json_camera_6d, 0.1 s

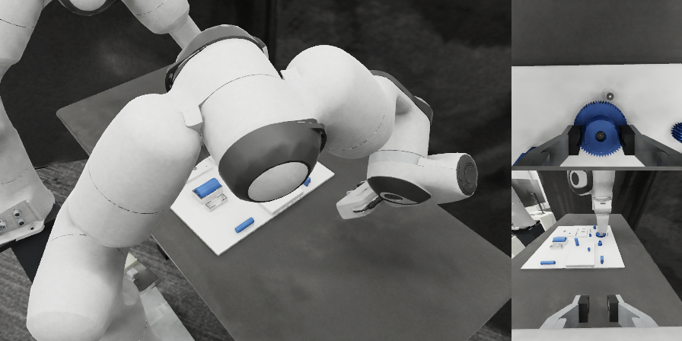R 221 42 1073, -47 12 88, 75 -47 47, 20. L -11 -100 1362, 0 71 71, 66 53 -53, 39. Camera 922, 0 -71 -71
{"right": {"position": [0.221, 0.042, 1.073], "rotation": [-0.466, -0.876, -0.124, 0.753, -0.466, 0.465], "gripper": 0.020}, "left": {"position": [-0.011, -0.100, 1.362], "rotation": [0.751, -0.468, 0.465, 0.660, 0.529, -0.534], "gripper": 0.039}}

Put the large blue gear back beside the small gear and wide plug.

{"right": {"position": [0.221, 0.042, 1.073], "rotation": [-0.466, -0.876, -0.124, 0.753, -0.466, 0.465], "gripper": 0.020}, "left": {"position": [-0.012, -0.105, 1.358], "rotation": [0.751, -0.469, 0.464, 0.660, 0.529, -0.534], "gripper": 0.026}}
